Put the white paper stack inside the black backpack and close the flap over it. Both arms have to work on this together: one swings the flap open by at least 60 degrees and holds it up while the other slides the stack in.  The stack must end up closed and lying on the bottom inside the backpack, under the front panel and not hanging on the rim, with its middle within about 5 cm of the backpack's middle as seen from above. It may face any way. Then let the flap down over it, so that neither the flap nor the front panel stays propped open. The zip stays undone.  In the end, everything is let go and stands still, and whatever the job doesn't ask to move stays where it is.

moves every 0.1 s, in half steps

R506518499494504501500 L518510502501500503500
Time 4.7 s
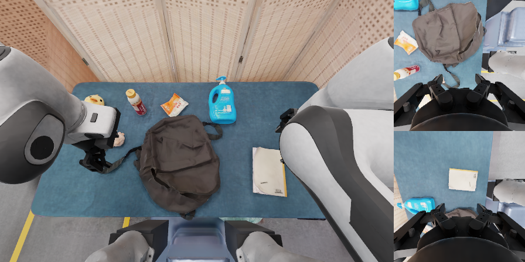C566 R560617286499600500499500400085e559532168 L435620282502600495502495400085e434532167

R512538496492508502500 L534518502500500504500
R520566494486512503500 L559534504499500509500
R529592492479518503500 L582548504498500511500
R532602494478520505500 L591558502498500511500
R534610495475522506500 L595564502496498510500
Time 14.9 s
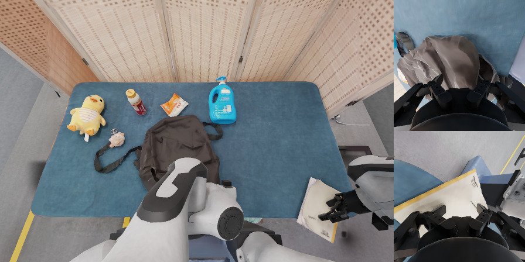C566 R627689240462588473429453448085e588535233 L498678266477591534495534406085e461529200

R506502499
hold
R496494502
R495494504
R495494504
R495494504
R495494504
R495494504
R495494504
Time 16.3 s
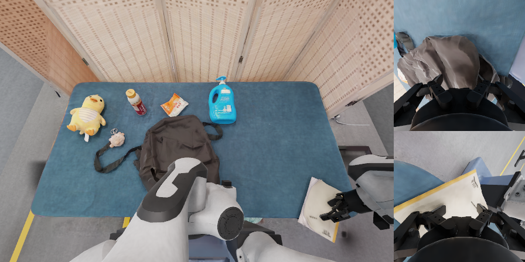C566 R628689240463588472429453447085e588536233 L498678266477591534495534406085e461529200

R492500497
R494502499
R495502497
hold
hold
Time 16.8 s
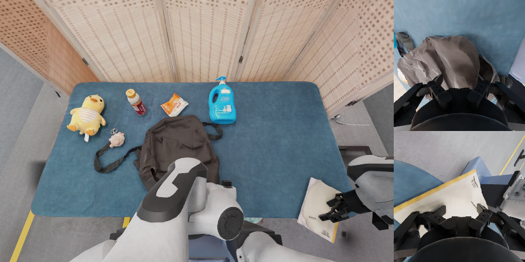C566 R627689240462588472429453447085e588535233 L498678266477591534495534406085e461529200

hold
hold
hold
R501474503500500500473 L502496501
R500448504500500500473 L501494503
R503420502501508506474 L500490504
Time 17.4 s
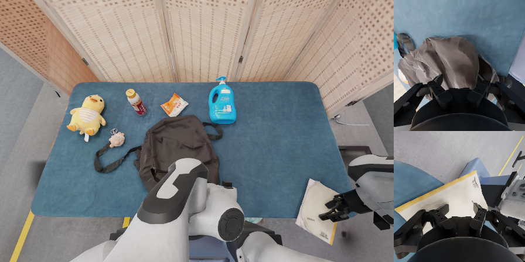C566 R627686239462588470430452448063e587534231 L499677265478591535495534406085e461529200

R508400498503518511490 L497488508
R515402495504520512500 L495488508
R528408489503528518500 L492488509
R537416483502534523500 L489488510
R544430478500540526500 L489486510
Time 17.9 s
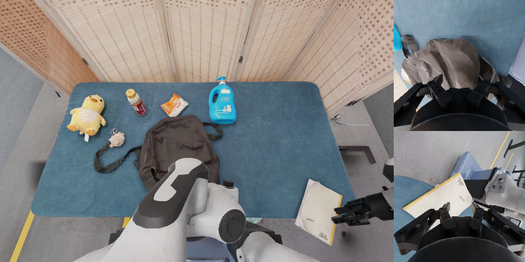C566 R627670236449582476429444459058e583530221 L500675266478591536495536407085e459528199

R549444481501544529500 L489486510
R554458482503546530500 L488486511
R558472482502546532500 L488486511
R565488479501544533500 L488486511
R568496478502542534500 L487486513
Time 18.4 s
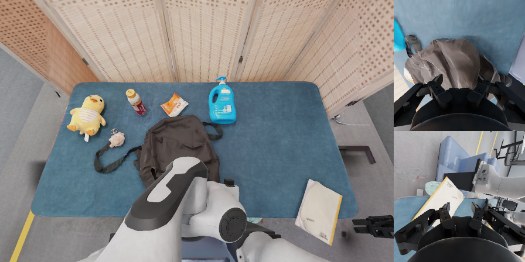C566 R632660230430571492431430481058e590533221 L500673267479591536495536407085e457528198

R573504477503542533500 L487484513
R577508475505542534500 L487484513
R578512473506542532500 L486484515493500503500
R581514472509540531500 L486484515488500504500
R582518471509540531500 L485486517483500504500e479494518
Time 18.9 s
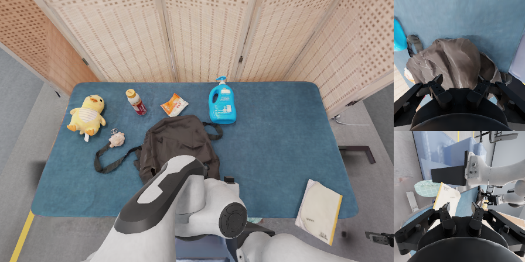C566 R640658222417555512445417501058e607543225 L499671268479592534495534406085e455527197

R582520471509540531500 L488486516482500503500
R582528471509540531500 L492488514479500503500
R583536472509540531500 L494492510477500502500
R581550475508538533500 L496496507475502503500
R578562478508538536500 L499498506473502502500
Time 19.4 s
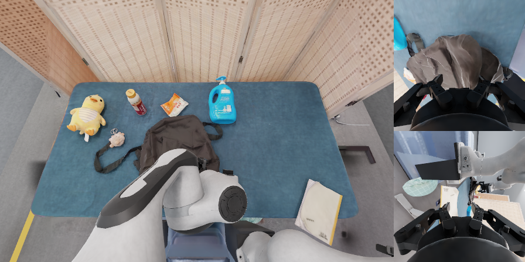C566 R650661214414537535465407512058e624560221 L498667272477593529493528404085e453527197

R568582486511530535500 L498502503471500501500
R559600492515522533500 L501504503472500499500
R550600498515516528500 L500508500475500499500
R538604507517508525500 L501508498475500499500
R528604515520504522500 L501508498475500499500
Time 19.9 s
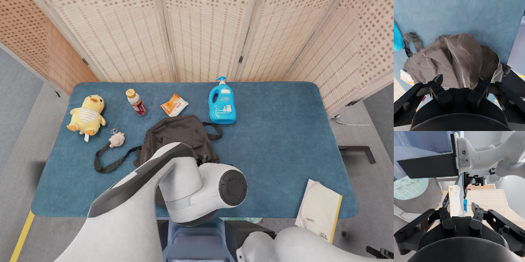C566 R654675211413516547487401511058e637582213 L497666274476595523492521403085e452526199

R522604521521502520500 L501508498474500500500
R499592532518504516500 L502506501474500500500
R476578542516504512500 L502508501473500498500
R464560546514504508500 L502508501473500498500
R462536550512504503500 L502508501473500498500
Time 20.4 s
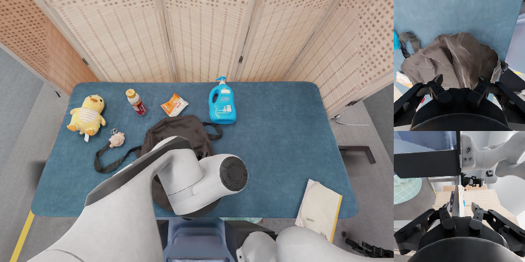C566 R648689215411502546500400505058e640598211 L497665275475596516491515401085e451526202

R459520550509506496500 L502506501471500498500
R473514540509508494500 L503508499473500498500
R474510538509508489500 L504508500474500496500
R476506535509508489500 L504510500476500497500
R482506529510510487500 L503510499479500496500
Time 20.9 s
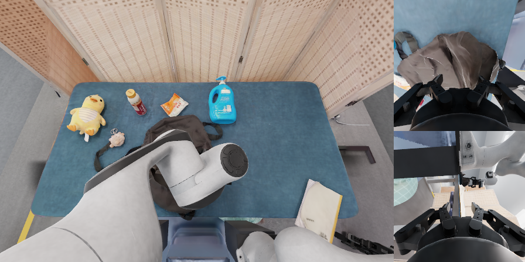C566 R641690219411500545503400505058e640596215 L496664276474596510490508401085e451526205

R482506529509510489500 L504510498479498496500
R484508530510510487500 L502512497482498496500
R485510528509508489500 L502512497483498497500
R487510529510508487500 L502512497484498495500
R489512529509508489500 L502512497484498495500
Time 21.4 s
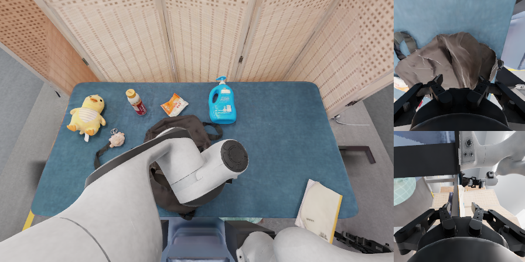C566 R637690221411500546503400505058e639593217 L497664276475596507491505401085e450526207

R489512529510508487500 L501510498486500496500
R490512527509508489500 L500508500489500498500
R493512526510510487500 L502506501
R498510522507510488500
R503510521508510486500
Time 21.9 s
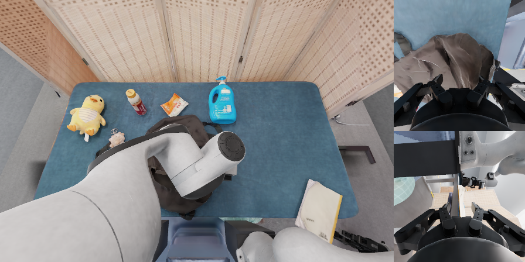C566 R634690223411500546503400505058e638591219 L497666276476597501491499400085e450526212

R507510519507508488500 L499496502
R508512517509508489500 L497496501
R508512517509508489500 L497496501
R508514517509508489500 L497496501
R506512513508506491500 L497496501
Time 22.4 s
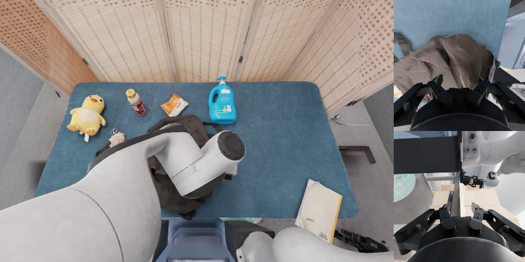C566 R635690224412501548500400503058e638591219 L497666276476597501491498400085e450526212

R505506508504504493500 L497496501
R502502504 L497496501
L497496501
L497496501
L494496501
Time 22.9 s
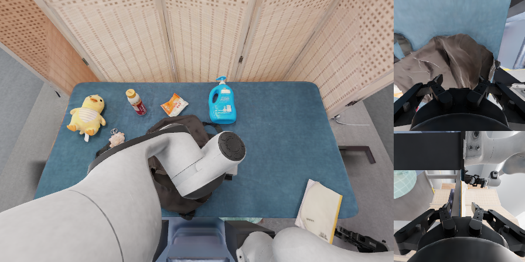C566 R635691225413503549498400501058e638590219 L497665276476597501491499400085e450526212

L496498500
L496500500
L495502497
L495502497
L495502497
L495502497
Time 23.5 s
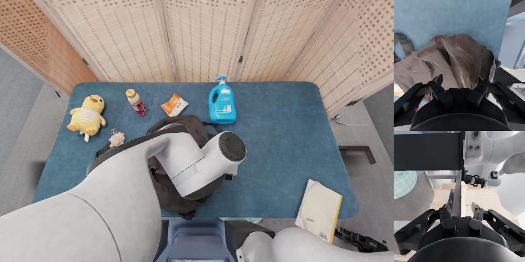C566 R635691225413503549498400501058e638590220 L497665276476597502491500400085e450526211

L497502498
hold
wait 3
R494502499
R487502499
R482502498
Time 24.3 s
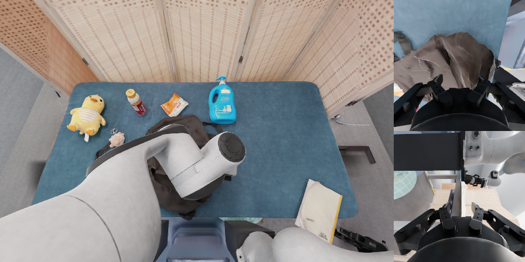C566 R635691225413503549498400501058e638590220 L497665276476597502491499400085e450526211

R484500499
R488498500
R496498500
hold
hold
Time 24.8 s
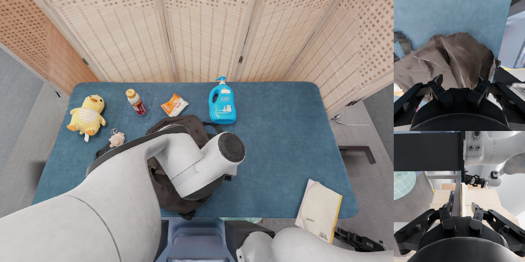C566 R633691225413502549498400501058e638590220 L497665276476597502491499400085e450526211

hold
hold
hold
hold
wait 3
R498500499500500500460 L500500500501500498460
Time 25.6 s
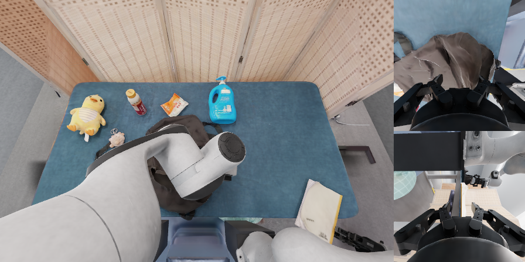C566 R633691225413503549498400501057e638589220 L497665276476597502491500400084e450526211

R498500499500500500460 L500500500501500498460
R498500499500500500460 L500500500500500500460
R500498500500500500460 L498500499500500500460
R500498500500500500475 L498500499500500500460
R500498500500500500485 L498500499500500500460
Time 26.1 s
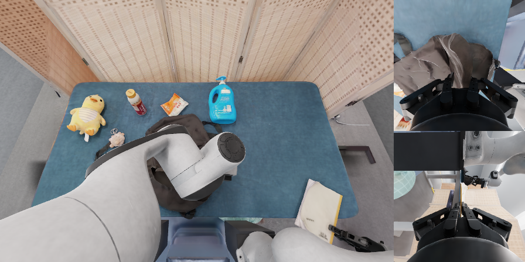C566 R633691225413502550498400501005e638589220 L497665276476597502491500400020e450526210

R501504498500500500495 L498502499500500500472
R499504497499500502495 L498502499500500500488
R499504497499500502495 L499502497499502502492
R499504497 L499502497499502502492
R499504497 L499502497499502502492
R501504498 L499502497
R501504498 L499502497
R501504498 L499502497
R501504498 L499502497
R501504498 L499502497
L499502497
L499502497
L499502497
L499502497
L499502497
L499502497
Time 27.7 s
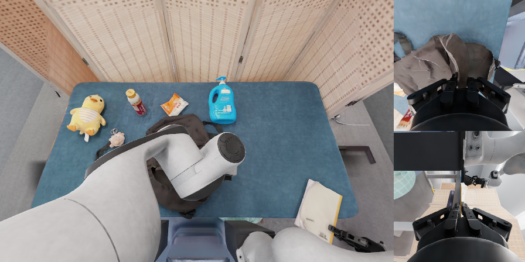C566 R633691225413502550498400501005e638589220 L497665276476597503491501400007e450526210

hold
R503482499498500499495 L499496502494500499493
R503462499498500496495 L499490506489500498493
R501432503496498495495 L500480512480498497493
R500404504495498492495 L500470519474496496493
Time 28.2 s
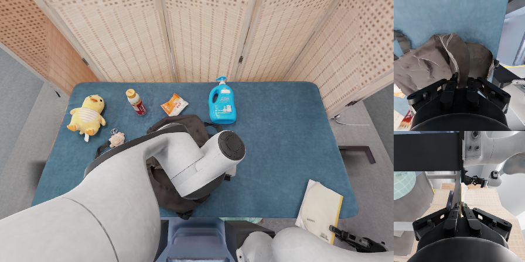C566 R633689224413503550497400502005e637587220 L495664276474597499488496401007e450526211

R493384507495498490495 L506464525474494493493
R476376527497496489495 L509460534470492491493
R458378545497492489495 L512458538467492489493
R445388558500490488495 L511458540464490490493
R431410570500486488495 L511460542462490488493
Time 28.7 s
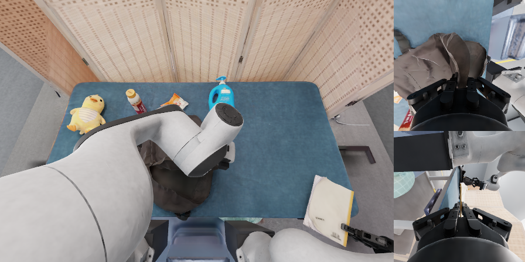C566 R633673229412510546492400506005e630571224 L494657279474595484487480403007e448527215

R422428576500484488495 L512462545462490488493
R418440576499482490495 L514462546462488488493
R415450577499482490495 L513464548462488488493
R414458578499482490495 L513464551463488487493
R414462578501482491495 L513464551463488487493
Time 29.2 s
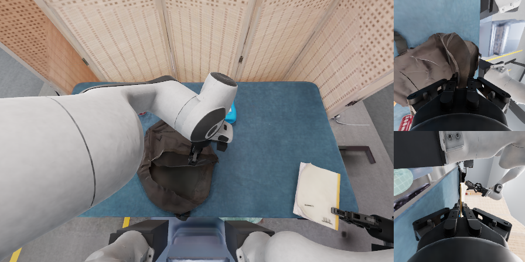C566 R622667243407515534486401507005e620559232 L493651284475590464487460409007e445529228

R410464576500482493495 L514466553463488487493
R407466574500484493495 L516468554462490488493
R406468571500484493495 L515468556462490488493
R401470568500486493495 L515472559462490488493
R399470564499488494495 L513474562464490490493
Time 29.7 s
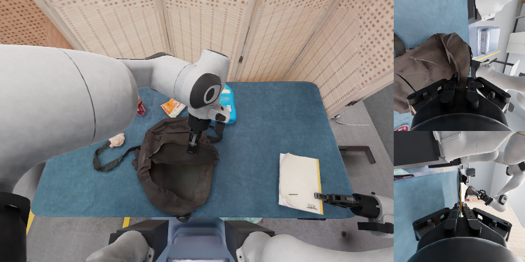C566 R609665255404520520482402509005e610552238 L492645290478580445487441420007e442536243

R395472562499488494495 L511476566466492491493
R392474556498490496495 L510478567466492491493
R388476551498490496495 L509480569468494492493
R385476544495490497495 L509482569468494492493
R382478538495490497495 L508484566469494493493
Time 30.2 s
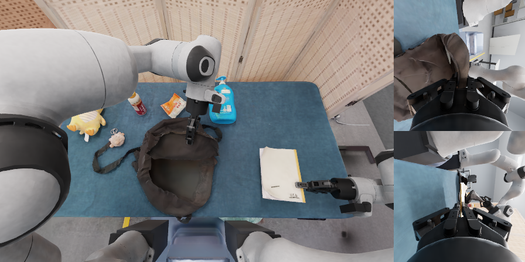C566 R593665264403522508479403512005e601547242 L491641297482567428487426434007e439546258

R381480532494490499495 L509486565471496494493
R381480529494490499495 L509488565474496493493
R384480524494490499495 L509490557478496493493
R393480521494492499495 L511494551484496495493
R405480516497494498495 L510496544492496495493
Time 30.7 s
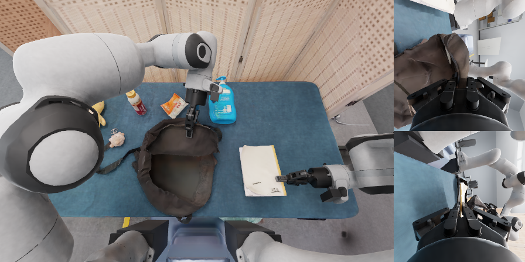C566 R575665269403523497477404517005e593544244 L491639302483554418486416447007e440558268

R419480513498496499495 L511496540496496495493e520536522
R432480512498498499495 L510496537
R449480506 L510496532
R455480505 L510496530502494497493
R457480504503504499495 L509496527502494497493
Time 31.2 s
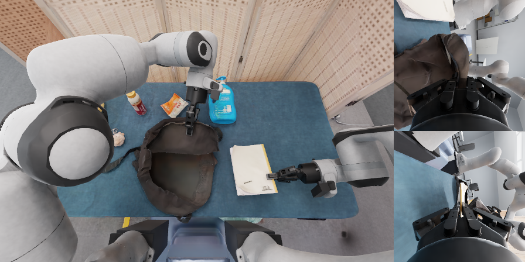C566 R568666271403523492475405519005e589543245 L491638304482553417485415449007e442561270

R456480506503502499495 L509498527500494496493
R455480505 L509500524502494497493
R454480507503500499495 L510500518500494496493
R452480505 L508502510
R457480504 L507500504
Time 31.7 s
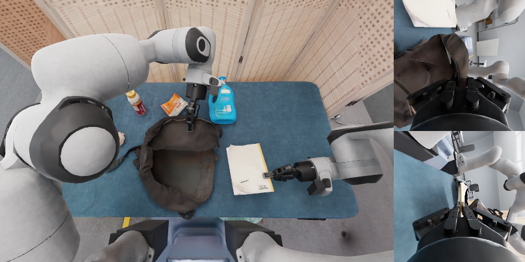C566 R564666272403524490475405520005e588542246 L492638307485554417485416448007e443563271

R464480501 L506500499
R469480500 L505498496
R474480500 L503498495
R474480500 L502498497
R478482498 L502498497
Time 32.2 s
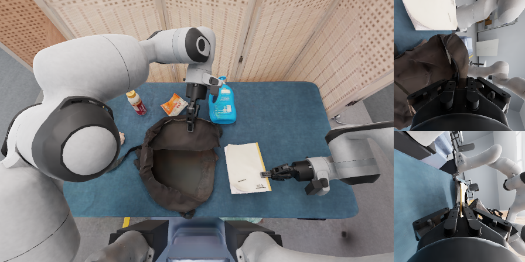C566 R562665272403523491475405520005e587541245 L492639307486553417485416449007e443563271

R483486497 L502498497
R492490497 L502498497
L502498497
hold
R503506502
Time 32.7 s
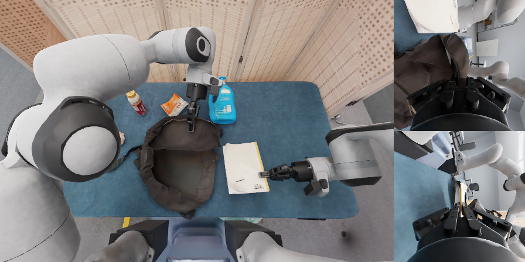C566 R560663272403524492475405518005e585539242 L492638307486553417485416449007e443563271

R503506502
R504506500
R504506500
R504506500
R504506500
R503506499
R502504501
R503502502
R502502504 L497500498
R504500505 L497500498
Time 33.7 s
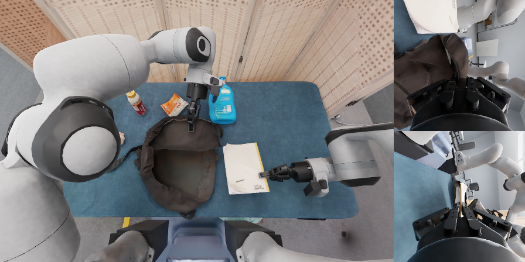C566 R560663271403524492475405519005e585539243 L493638307486553417484416449007e443563271

R502498504 L497500498
L497500498
L497500498
L497500498
R497498498 L497500498
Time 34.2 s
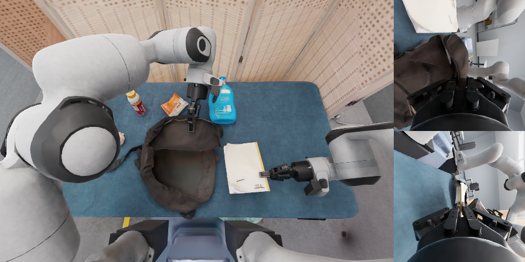C566 R561664272403524492474405519005e585539243 L493638307486554417484416448007e443563271

R497498498 L496500500
R498498499 L496500500
L496500500
L496500500
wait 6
R478500501498500499495
R460502501
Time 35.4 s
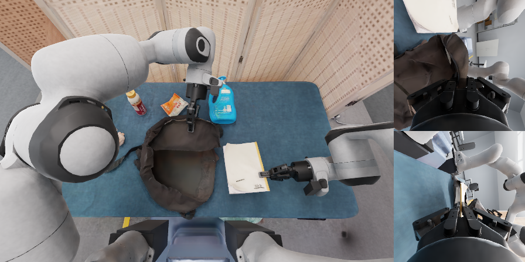C566 R560663272403524492475405518005e585540243 L492638307486553417485416449007e442563271

R431506502498498496495
R407508499
R414510494498500492495
R411508492499500490495
R413504493500502488495
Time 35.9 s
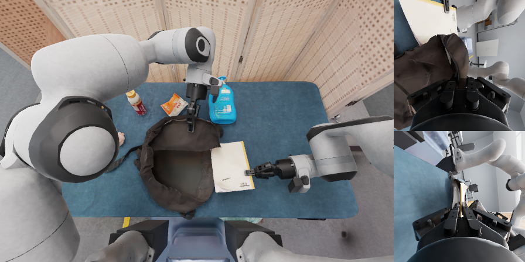C566 R545665274403523490476405519005e580539246 L492638307486553417485416448007e442563271

R429500493500502488495
R423500492500502488495
R419500494500502488495
R429500493500502488495
R423504495500502488495
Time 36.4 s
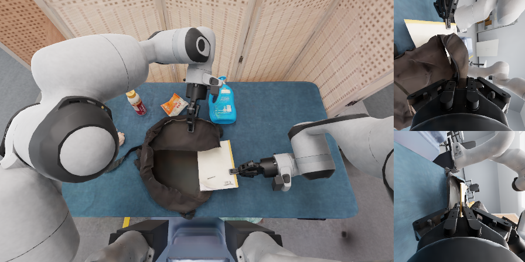C566 R531667275404524490474405518005e575538246 L492638307486553417485416448007e442563271

R419506497501502487495
R432504496500502488495
R428506495502500489495
R424508497502502489495
R437508499502502489495
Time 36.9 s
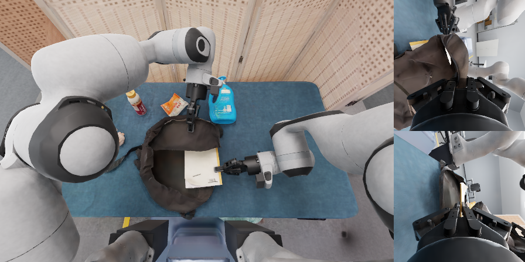C566 R516668277404526490473405518005e569538247 L492638307486553417485416449007e442563271

R433512498503500488495
R434514499503500488495
R439514500502502489495
R444514498504500490495
R456514499503500492495
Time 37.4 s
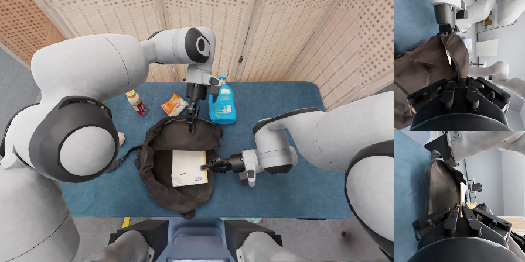C566 R503669279405528490470406516005e563538248 L492638307486553417485416449007e442563271

R465516499503502492495
R473516502503502492495
R479516503503502492495
R486516500500500493495
R487516502500500493495
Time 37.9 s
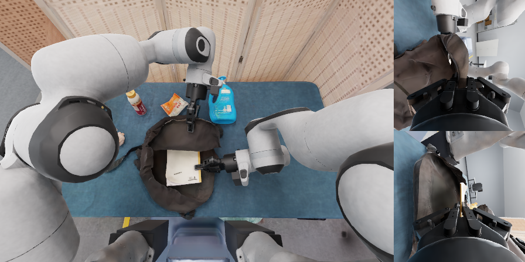C566 R497670279405529491470406515005e561538248 L492638307486553417485416449007e442563271

R486516503500500493495
R485518505500502493495
R482518506501502494495
R488516504501500494495
R493514503501500494495
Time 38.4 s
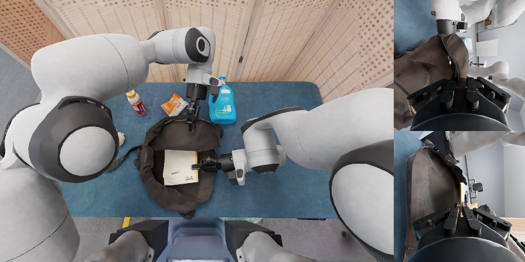C566 R494671280405529491469406515005e559538249 L492638307486553417485416449007e443563271

R499512502501500494495
R502512501501502494495
R502510501501502494495
R502512501501502494495
R503508499
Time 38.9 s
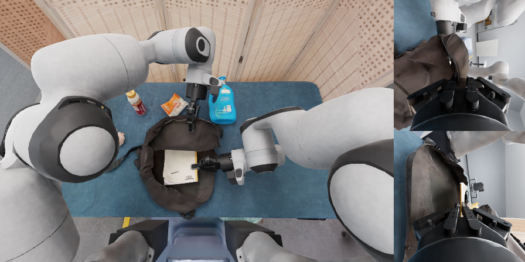C566 R494672280405531491468406515005e559539250 L492638307486553417485416449007e443563271

R502504497
R504502498
hold
R504498498
R504498498
R502498497
R502498497
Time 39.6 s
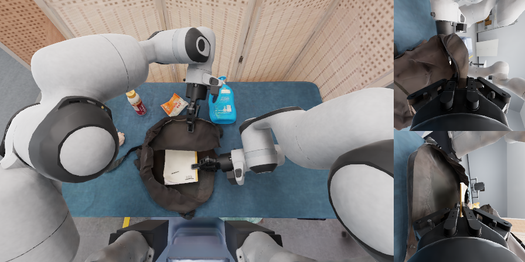C566 R494673280406532491467407515005e559539250 L492638307486553417485416449007e443563271

R502498497
hold
hold
hold
R498498499500500500540
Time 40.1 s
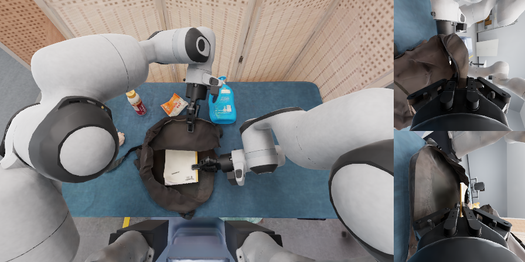C566 R495673280406532491467407515005e559539249 L492638307486553417485416449007e443563271

R498498499500500500540
R500498500500500500540
R500498500500500500530
R500498500500500500517
hold
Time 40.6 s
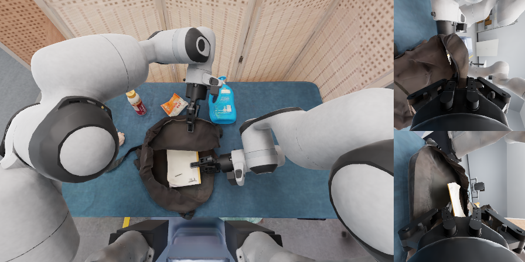C566 R494673280406532491467407515048e559538249 L492638307486553417485416449007e443563271

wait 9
R500502500504498490500
R501508498506496483500
R499516497512492470500
R497522493518490459500
R494522491520488453500
